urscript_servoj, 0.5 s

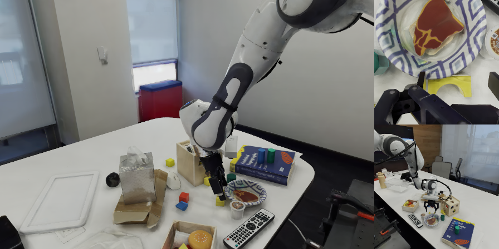R joints -15 56 6 -98 -26 134 -19, 537 -119 46, -33 -16 -93, -47 88 1, 81. Camera 154 534 599, 60 -71 -36, -77 -64 -2
servoj([-0.2635, 0.9856, 0.1114, -1.7062, -0.4456, 2.3347, -0.3287])
rq_move(18)

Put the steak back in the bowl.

servoj([-0.2529, 1.0525, 0.1003, -1.6442, -0.4499, 2.3642, -0.3199])
rq_move(15)
